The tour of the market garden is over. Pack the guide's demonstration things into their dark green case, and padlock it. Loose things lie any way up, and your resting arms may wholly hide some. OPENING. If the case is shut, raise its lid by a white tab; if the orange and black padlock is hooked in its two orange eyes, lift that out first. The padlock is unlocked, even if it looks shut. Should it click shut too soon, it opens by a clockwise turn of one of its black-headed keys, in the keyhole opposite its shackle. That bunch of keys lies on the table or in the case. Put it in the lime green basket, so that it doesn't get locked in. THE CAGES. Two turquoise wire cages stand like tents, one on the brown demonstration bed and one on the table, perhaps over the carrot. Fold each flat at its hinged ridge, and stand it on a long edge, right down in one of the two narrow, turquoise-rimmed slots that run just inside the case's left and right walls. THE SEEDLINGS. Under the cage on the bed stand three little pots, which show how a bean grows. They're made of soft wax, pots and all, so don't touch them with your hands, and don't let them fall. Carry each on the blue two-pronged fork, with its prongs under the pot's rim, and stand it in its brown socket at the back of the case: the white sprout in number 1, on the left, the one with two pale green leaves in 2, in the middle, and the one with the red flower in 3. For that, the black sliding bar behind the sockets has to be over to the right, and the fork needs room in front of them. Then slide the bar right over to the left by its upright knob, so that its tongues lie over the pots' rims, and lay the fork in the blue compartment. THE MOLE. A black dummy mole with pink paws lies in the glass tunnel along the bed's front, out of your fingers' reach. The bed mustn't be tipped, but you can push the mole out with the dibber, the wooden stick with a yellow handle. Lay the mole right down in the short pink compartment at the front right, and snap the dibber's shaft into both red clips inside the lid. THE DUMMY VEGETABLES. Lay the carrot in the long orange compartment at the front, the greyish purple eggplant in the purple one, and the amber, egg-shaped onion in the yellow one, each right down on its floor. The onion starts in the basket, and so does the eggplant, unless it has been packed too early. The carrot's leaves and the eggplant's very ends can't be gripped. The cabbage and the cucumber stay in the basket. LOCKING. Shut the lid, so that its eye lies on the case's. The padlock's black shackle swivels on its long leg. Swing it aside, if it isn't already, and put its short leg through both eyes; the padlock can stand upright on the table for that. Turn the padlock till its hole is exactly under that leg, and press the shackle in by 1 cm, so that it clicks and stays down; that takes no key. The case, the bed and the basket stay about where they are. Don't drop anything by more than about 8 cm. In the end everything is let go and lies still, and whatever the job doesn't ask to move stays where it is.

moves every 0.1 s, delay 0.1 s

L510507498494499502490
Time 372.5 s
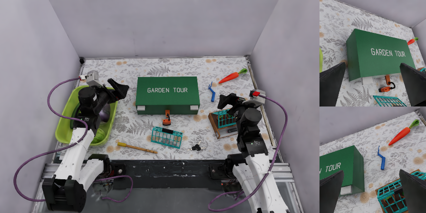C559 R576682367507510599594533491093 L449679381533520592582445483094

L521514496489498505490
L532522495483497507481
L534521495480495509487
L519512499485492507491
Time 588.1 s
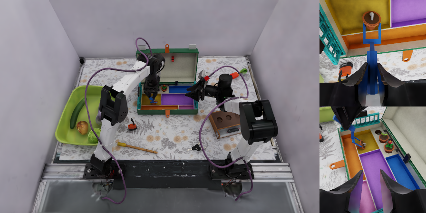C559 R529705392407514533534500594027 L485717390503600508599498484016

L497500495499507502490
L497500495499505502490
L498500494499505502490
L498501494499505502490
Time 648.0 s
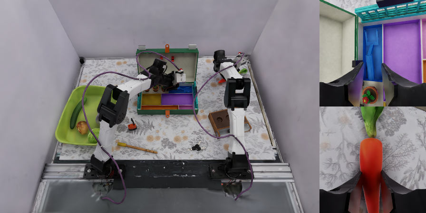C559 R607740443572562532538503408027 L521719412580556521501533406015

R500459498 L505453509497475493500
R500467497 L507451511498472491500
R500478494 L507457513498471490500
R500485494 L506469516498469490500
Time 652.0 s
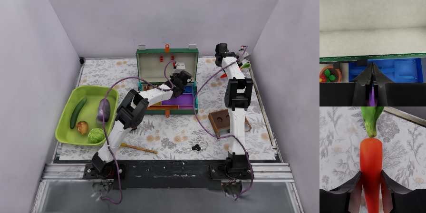C559 R607728443572561533538504408027 L519731424504555584600500496000

R500503499 L485482513505497499500
R500503499 L487482513505497499500
R500503499 L488482513505496499500
R500503499 L489482513505496499500
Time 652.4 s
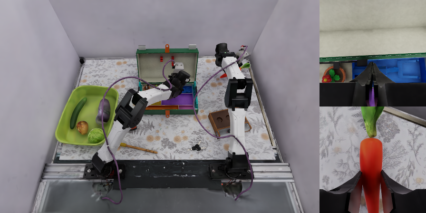C559 R607728443572561533538504408027 L518731424504555583600500495000

R500503499 L488482513505496499500
R500502499 L489482513505496499500
L489483512505496499500
L492485510505496499500
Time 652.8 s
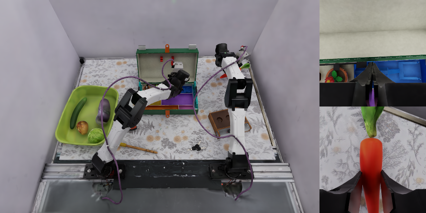C559 R607729443572561533538504408027 L517729425504554584600500496000

L494491505503497500500
L495497503502497501500
L495501501
L495503501
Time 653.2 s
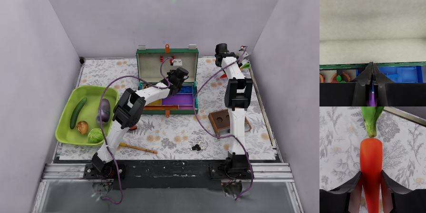C559 R607729443572561533538504408027 L516726427504551586600498497000

L495503501
L496503500
L496503500
L496503500
L496503500
L496502500
L496503500
L496503500
R492495493500494501490 L500493494
R483490486499487502490 L504484488
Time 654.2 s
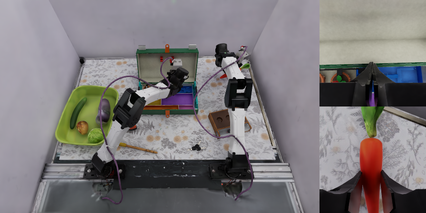C559 R607729443572562532539503408027 L516725427503551586600498497000

R473481479499480503490 L504481486
R467454486506475504490 L504478485
R471440505514480504490 L505481487
R472440510516480503490 L493479485497502501540
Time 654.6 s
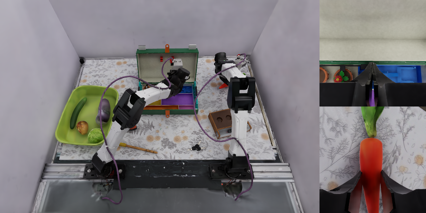C559 R602736430564569533552492415027 L516723426500549587600499501000

R474452508513481503490 L481478483495503501540
R474467496507480503490 L473477479493505500540
R472468492505479503490 L475477477493508498540
R470462494507478504490 L481481476492510496540
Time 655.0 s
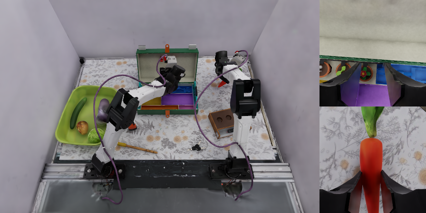C559 R597728429557569545563499423027 L506717424492549587600504508041

R469458495509478504490 L486488474491512496539
R476461500509483503490 L502498478491513496517
R476463500509484503490 L502501477490514496510
R475466497508483503490 L501501477490515495500
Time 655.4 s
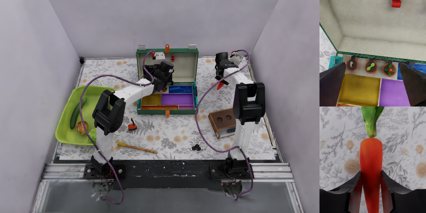C559 R589723424544571554577501436027 L490707421487550586599505513093

R472468491506480504490 L493500473488515495500
R477468495507484503490 L501498479490515494500
R476464497509483503490 L501496479491515493500
R475465495508483503490 L501502476491516493500
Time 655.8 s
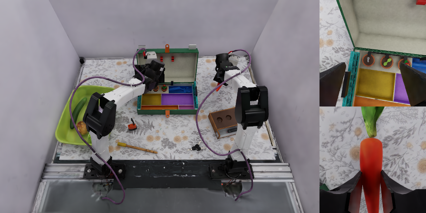C559 R584721420535573558584502446027 L480704417485553584599507513093

R472467489507480504490 L495508471489516494500
R476469494507484503490 L503508477490515493500
R476468493507483503490 L504506478491515492500
R474469491507482503490 L503510476491516491500
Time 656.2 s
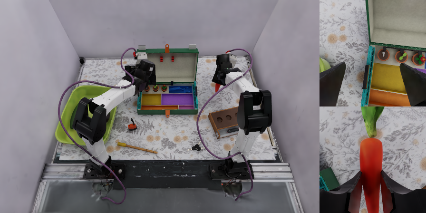C559 R578716417523574564591506460027 L469701413485555582599507513093

R471471486505480504490 L496515470490517491500
R476472490506484504490 L504512477491516491500
R476470490506483504490 L506509479493516490500
R475472487505482504490 L507510479493517490500
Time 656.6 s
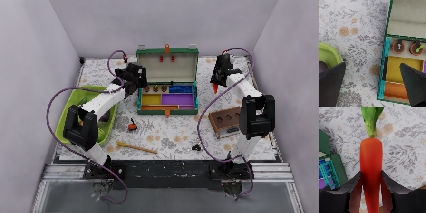C559 R573712413512574567596509473027 L458701407486559580599506513093

R472474482504480504490 L499516473491517490500
R476476486504484503490 L506512480493516490500
R475475486504483503490 L507509481494516490500
R474475485504482503490 L507511479493518490500
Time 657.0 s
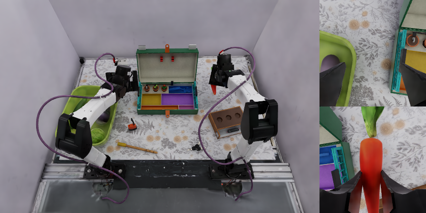C559 R567709409501574567598511486027 L448702402487561578599505513093

R471474481504479504490 L499515475492518489500
R476475485504483504490 L505512481493516490500
R475477485505483504490 L507510481494517489500
R474480486504482504490 L508512481493518489500
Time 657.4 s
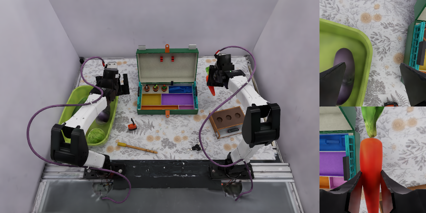C559 R562705405490574566599514500027 L437703396487563576599504514093

R470481485504479504490 L501516476492519489500
R475482488504483504490 L506513481493517489500
R474483489505482504490 L509511482494518489500
R472485491505482505490 L509512482494519488500
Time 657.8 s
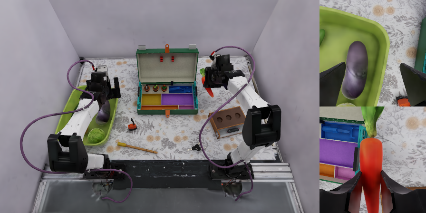C559 R556705402479575563598516513027 L427704391487566574599503514093

R468487491505479505490 L501514478493519488500
R473487492505483505490 L507512483494518488500
R472490493504482505490 L510512484495519488500
R471493494504481505490 L511514484496520487500
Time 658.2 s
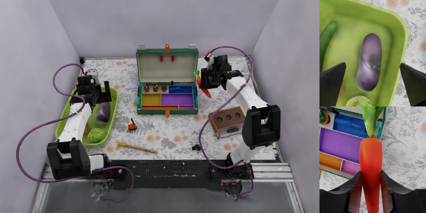C559 R550704400469574559595519527027 L416705385488569572599502514093

R467496494503479505490 L503517481496519486500
R472496496503483504490 L509514486497518487500
R471499497503482505490 L519522492499519486500
R470499498503481505490 L525532496501520485500
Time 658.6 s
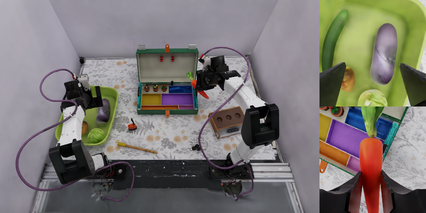C559 R544705398459574553589521540027 L407708378489572568599501515093

R467498498503479506490 L523541496502519483500
R461498498504476506490 L521542502505517483500
R458496498504474507490 L525540510508517484500
R462491500505477507490 L530532515509518485500
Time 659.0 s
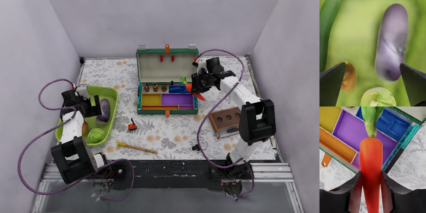C559 R538710396450575544582524552027 L404721372495576565599496513093

R459491499505474508490 L531518517509517486500
R457493497504472509490 L530509514507516488500
R452496495504469509490 L527507510504514490500
R450498492503468509490 L526506508503513490500
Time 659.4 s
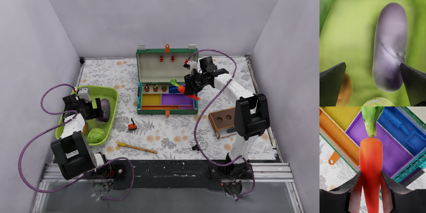C559 R528712396439573532568527568027 L405726374501572569599491509093

R450499489502467509490 L526506507503513490500
R450497489502467510490 L526506507502513490500
R451497489502467511490 L525506505502512490500
R452498487501467511490 L523504503502510491500
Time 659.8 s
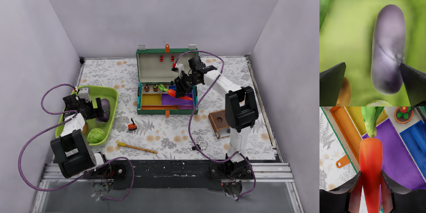C559 R515716394430570513546530584027 L406727376504571570599489506093

R455498485500468510490 L520501501501509493500
R459497485500470510490 L517499500501507494500
R466495485499475509490 L514497501501506495500
R475492485499480509490 L512496501501504495500
